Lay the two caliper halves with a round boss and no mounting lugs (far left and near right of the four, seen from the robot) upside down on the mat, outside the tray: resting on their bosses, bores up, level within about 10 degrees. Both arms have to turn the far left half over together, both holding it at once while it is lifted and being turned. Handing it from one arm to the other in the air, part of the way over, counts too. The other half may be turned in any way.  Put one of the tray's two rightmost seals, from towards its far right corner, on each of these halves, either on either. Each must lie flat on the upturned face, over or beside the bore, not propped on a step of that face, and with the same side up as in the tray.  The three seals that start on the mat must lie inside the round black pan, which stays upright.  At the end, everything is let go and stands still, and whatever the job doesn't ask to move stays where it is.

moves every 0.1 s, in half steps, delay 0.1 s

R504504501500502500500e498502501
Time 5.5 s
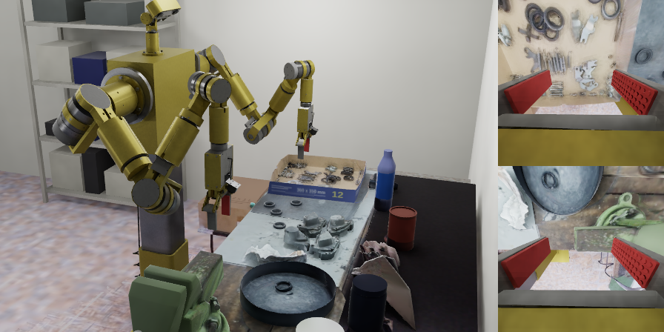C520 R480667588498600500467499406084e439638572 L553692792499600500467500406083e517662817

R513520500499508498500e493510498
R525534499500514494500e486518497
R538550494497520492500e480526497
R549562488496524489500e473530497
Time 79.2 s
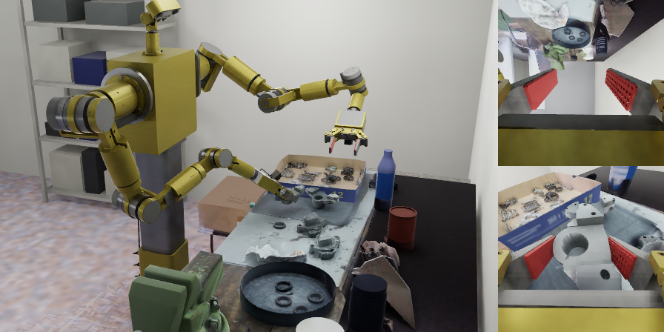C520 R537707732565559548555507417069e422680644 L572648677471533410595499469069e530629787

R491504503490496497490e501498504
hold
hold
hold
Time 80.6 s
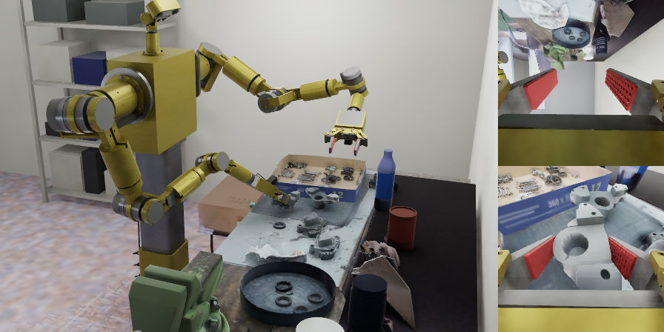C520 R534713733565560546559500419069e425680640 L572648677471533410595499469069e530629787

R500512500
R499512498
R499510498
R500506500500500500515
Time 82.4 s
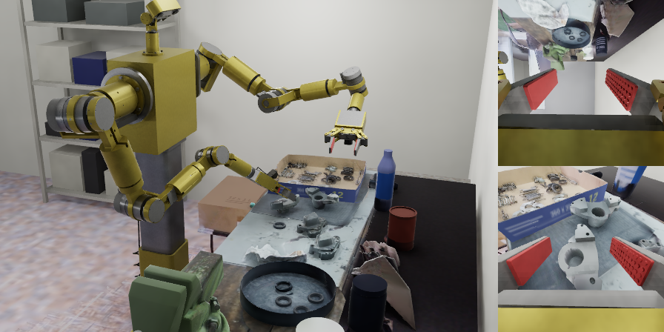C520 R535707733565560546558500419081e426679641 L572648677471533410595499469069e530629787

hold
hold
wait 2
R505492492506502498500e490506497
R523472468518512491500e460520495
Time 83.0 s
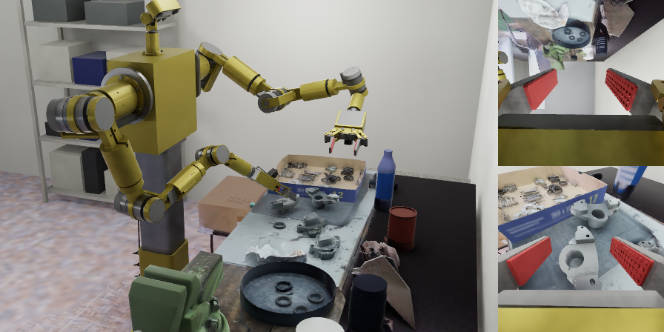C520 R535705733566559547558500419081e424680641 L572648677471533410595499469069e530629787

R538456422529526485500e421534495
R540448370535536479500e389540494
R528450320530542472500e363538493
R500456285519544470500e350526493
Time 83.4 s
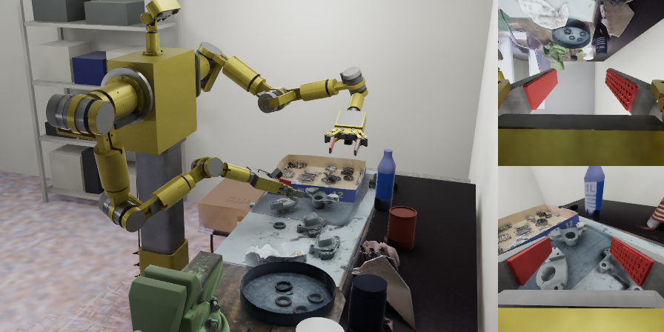C520 R543694711583537542541511410081e408685640 L572648677471533410595499469069e530629787

R470464279508540469500e351512495
R448470306499532473500e366500496
R444478352491522482500e395492498
R460488414492512490500e438492499
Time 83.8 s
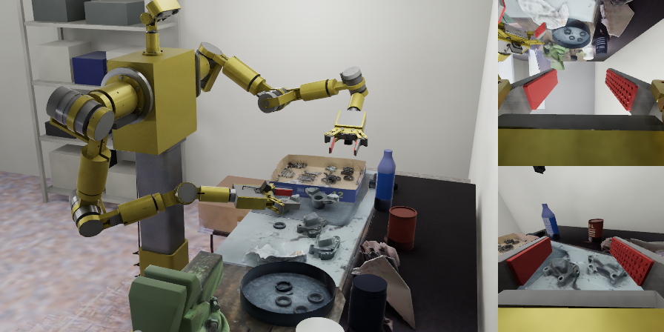C520 R537684668597514519518508402081e380688639 L572648677471533410595499469069e530629787

R483498470e476496498
R496504495
hold
hold
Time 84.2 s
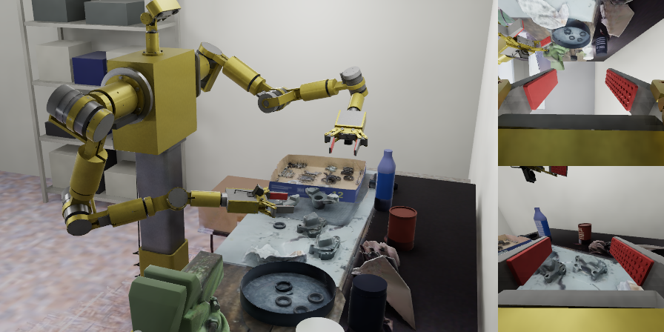C520 R534682660598512515514506401081e373687638 L572648677471533410595499469069e530629787

hold
L504520516509500495500e503500508
L514572561529502485500e508512527
L523634621551504475500e512522551
L528674677570504470500e511536571
L527686720582506468500e509540582
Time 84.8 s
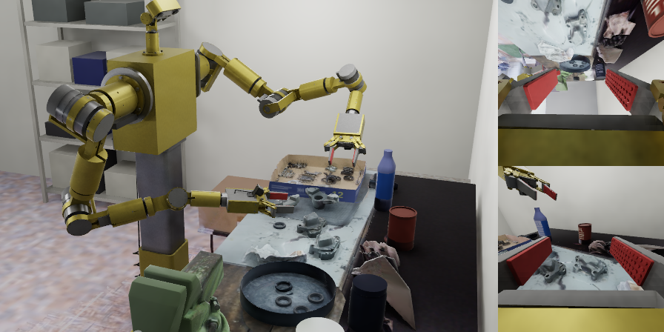C520 R534682660598511515514506401081e373687638 L575668696476561424594495466069e531633795

L520670742586508467500e504538586
L509638741585506469500e497536586
L502600714573506473500e495528574
L497562665556508479500e493520558
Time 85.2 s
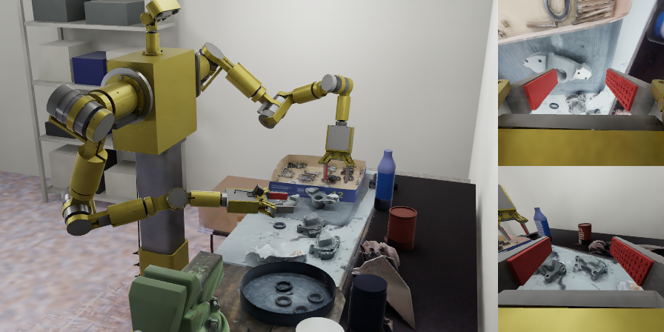C520 R534682660598512515514506401081e373687638 L578702747493597478591497459069e532641812

L495532596532506488500e495512534
L497512533511502496500e498506513
L498502507
hold
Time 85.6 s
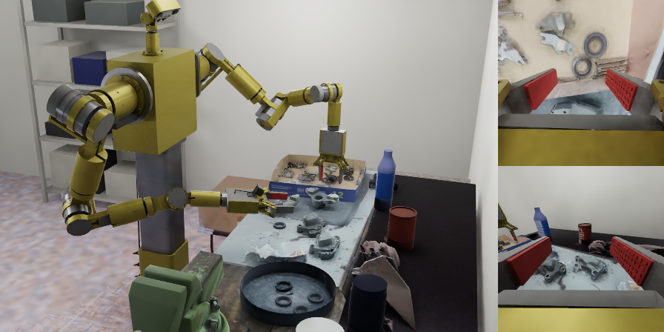C520 R534682660598511515514506401081e373687638 L578708765500600499590499456069e531644820

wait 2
L509506495489496500500
L516512492478494499500
L518516496478492499500
L518516498478492499500
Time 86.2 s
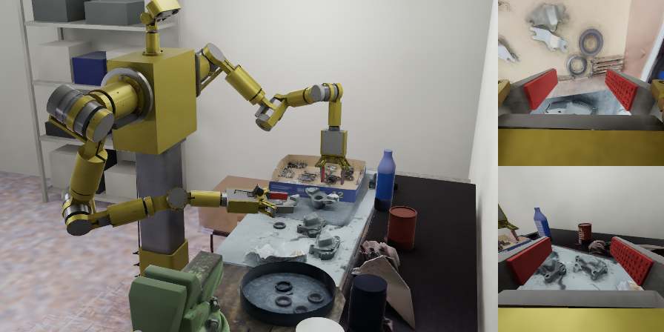C520 R534682660598511515514506401081e373687638 L580710763501599489591495459069e529646824

L518514496478492497500
L518516496478490497500
L516516496478492499500
L516516496478492499500
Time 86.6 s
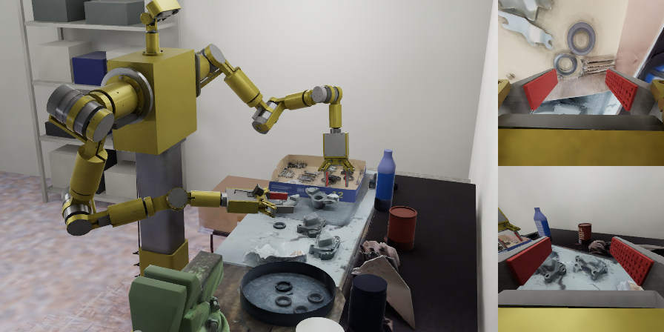C520 R534682660598512515514506401081e373687638 L584713762504596472593486467070e525651831

L516516496482494498500
L512516498487494498500
L504514501494496500500
L499516503
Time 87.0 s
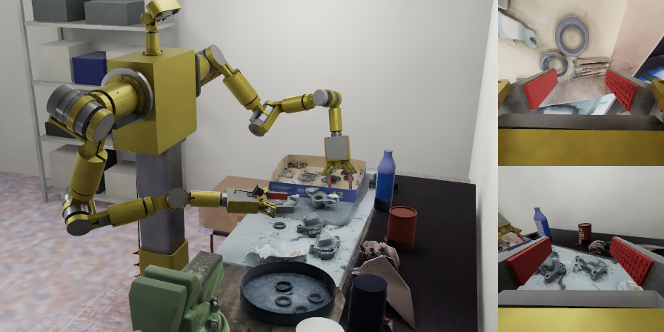C520 R534682660598512515514506401081e373687638 L587716761507592461594482473070e521655835

L500512500
L500510500
L500510500
L498510501
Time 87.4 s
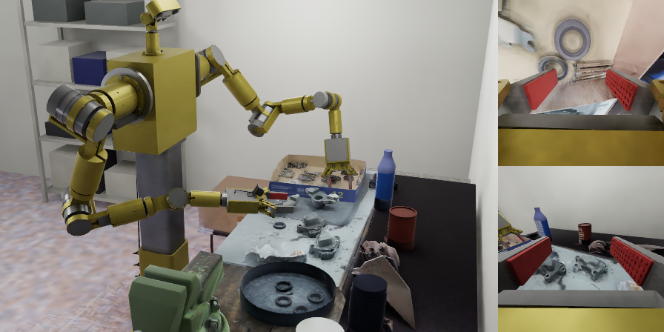C520 R534682660598512515514506401081e373687638 L587718761507592461595481473070e520656835

L500510500
L500510500
L491504503
L482500504
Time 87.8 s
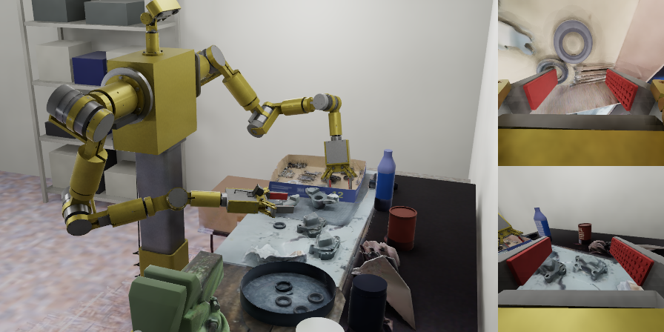C520 R534682660598512515514506401081e373687638 L587720761507592461595482473070e519657835

L482500504
L481502507
L481502507
L482502509
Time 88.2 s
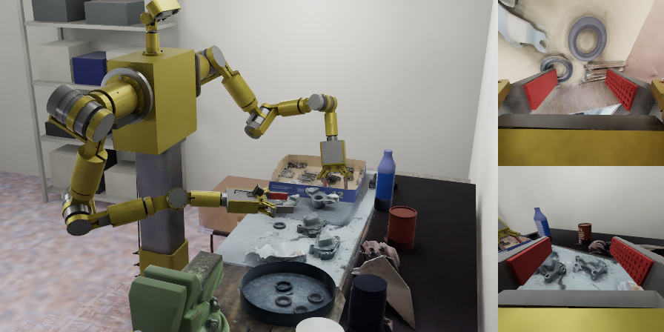C520 R534682660598512515514506401081e373687638 L583720762507592460595482473070e517659837

L482500509
L481500507
L491490503
L496478501
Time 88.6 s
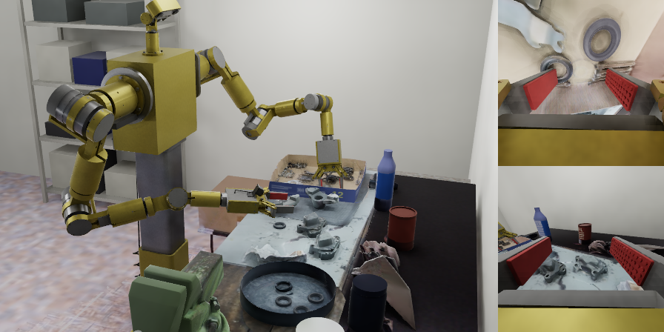C520 R534682660598512515514506401081e373687638 L579720763506592461595482473070e515660839

L493482505511502500500
L488490509522502503500
L492494503513502502500
L494494500513502502500
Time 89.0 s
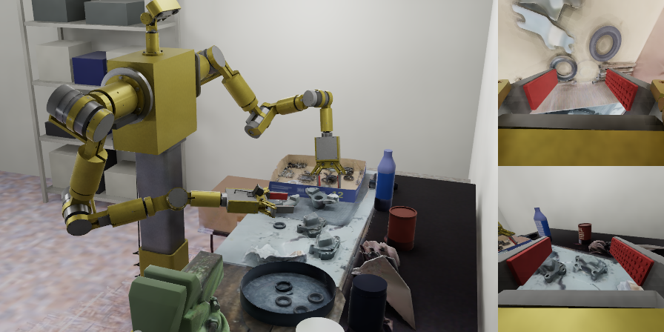C520 R534682660598512515514506401081e373687638 L577717765505595469595486471070e518658837

L488494507520502503500
L492492501515504501500
L492494503513502502500
L491496503515500501500
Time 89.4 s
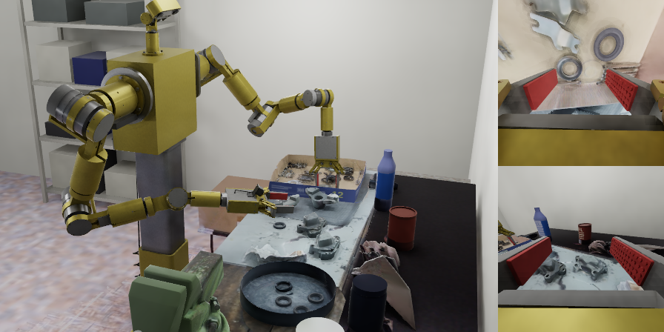C520 R534682660598512515514506401081e373687638 L575716766503598481594491468070e522655833

L491494503515502501500
L494496500509502501500
L496496499509502501500
L492498503511502502500
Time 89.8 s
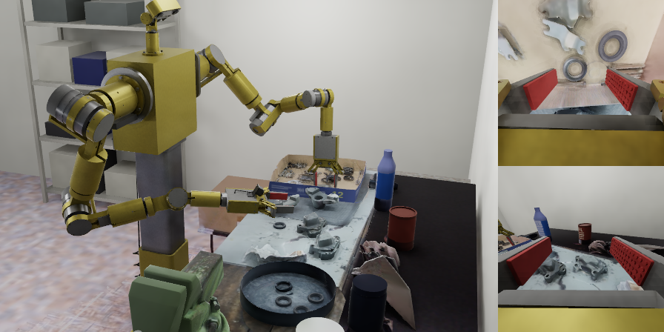C520 R534682660598512515514506401081e373687638 L573715767502600491594495467070e525652828

L494496502509500501500
L494496502509500501500
L494498502509502501500
hold
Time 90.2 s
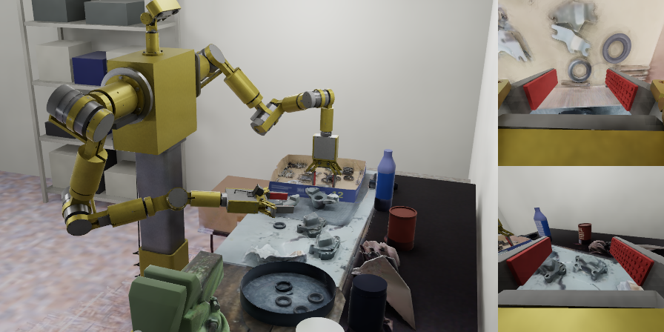C520 R534682660598512515514506401081e373687638 L572715768500600498594499466070e526651825

L499486498
L500476500
L502484499
L501496497
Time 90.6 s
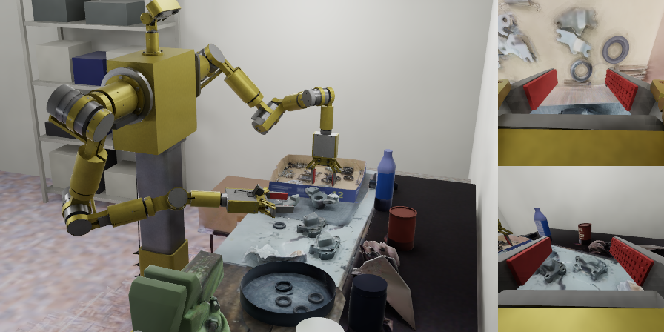C520 R534682660598512515514506401081e373687638 L571712768500600500594500465070e527649823

hold
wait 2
L498510501502492499492
L498522501502484499492
L498526501502484499493
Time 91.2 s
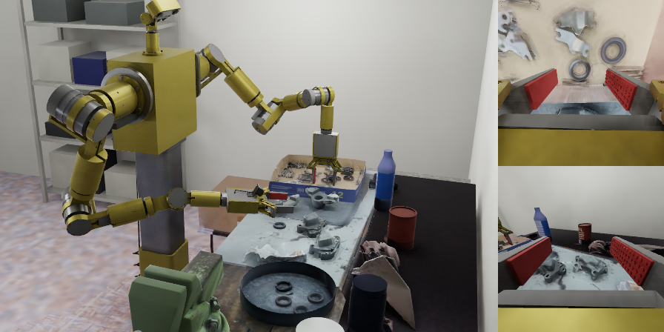C520 R534682660598512515514506401081e373687638 L572713768501600500595499470066e527650823

L496526501503484501500
L496526499503488501500
L498526501502494499500
L498520501
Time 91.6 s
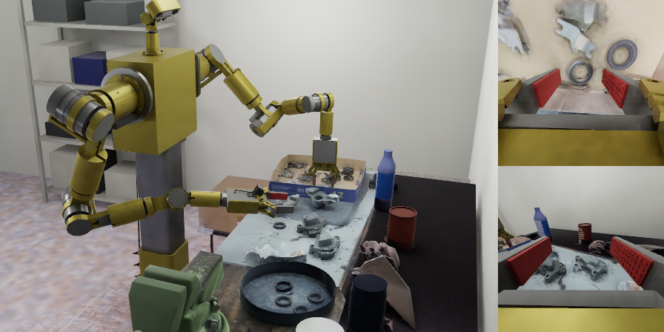C520 R534682660598512515514506401081e373687638 L572717768501600502598499480061e526652822

L498514501
L500512500
L500512500
L500506500500500500477
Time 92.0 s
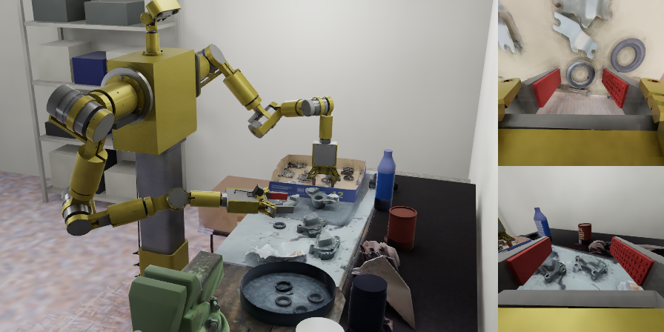C520 R534682660598512515514506401081e373687638 L571721768501600502598499481061e525653822

L500502500500500500477
L500500500500500500484
L496500499
L496498499
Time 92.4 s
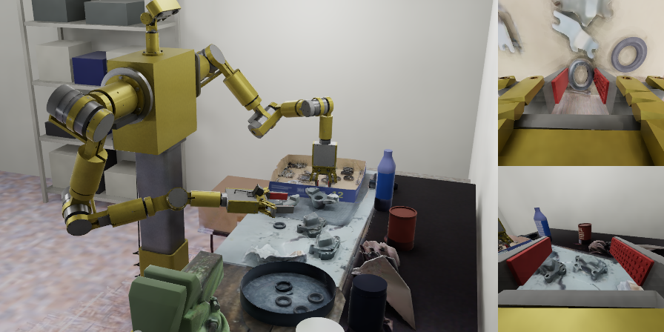C520 R534682660598512515514506401081e373687638 L571721768501600502598499480038e524654822

hold
hold
L500488500
L500476500
L502472499
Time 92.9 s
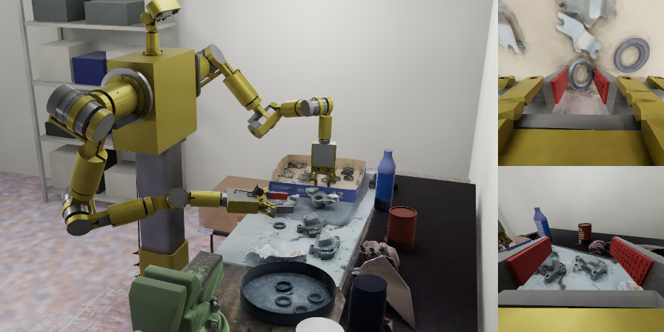C520 R534682660598512515514506401081e373687638 L570721768501600503598500480038e525654822

L501472497
L501472497
L502472499
L500472500
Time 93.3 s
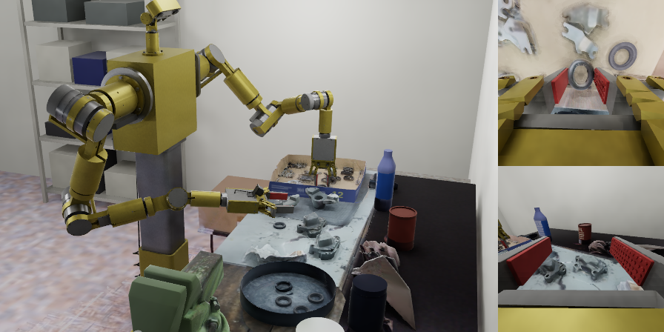C520 R534682660598512515514506401081e373687638 L570715769501600503598500480038e526651821

L500472500
L502472499
L502474499
L501474497
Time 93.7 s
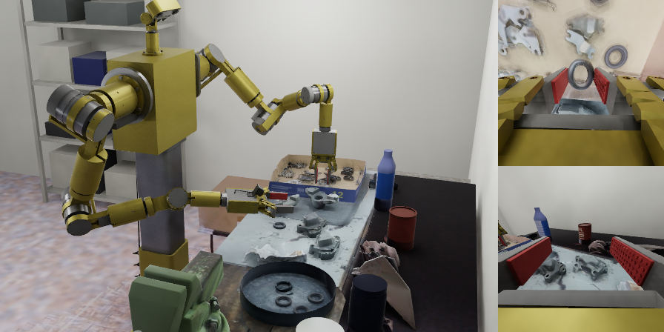C520 R534682660598512515514506401081e373687638 L570709769501600503598500480038e528649821

L501472497
L502484499
L500496500
hold
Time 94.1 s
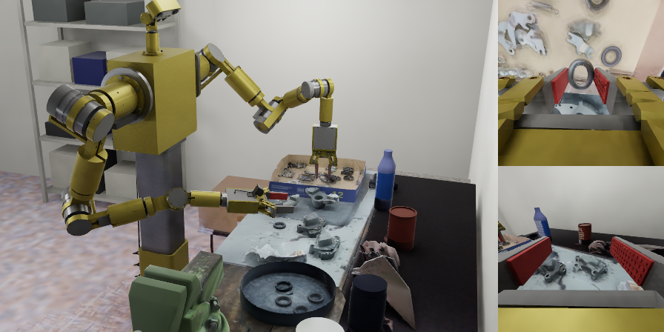C520 R534682660598512515514506401081e373687638 L571704769501600503598500480038e529647820

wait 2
L501500497500502500500e500498500
L500498494500508500500e501498497
L498498488500518500500e502496495
L499496481500526500500e504492494
